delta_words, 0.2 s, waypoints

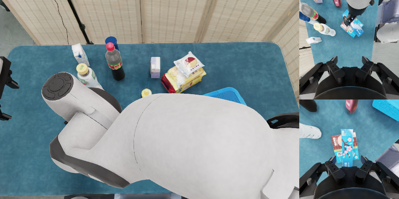R -196 693 180, -1 100 -1, 66 0 -75, 85. L -392 515 208, 1 100 2, 0 2 -100, 85. Camera 851, 0 92 38, 100 0 0

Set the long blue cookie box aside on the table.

R left 3 down 5 away 3 tipaway 1 L left 8 down 4 away 2 tipnear 1 cw 1 tipleft 1
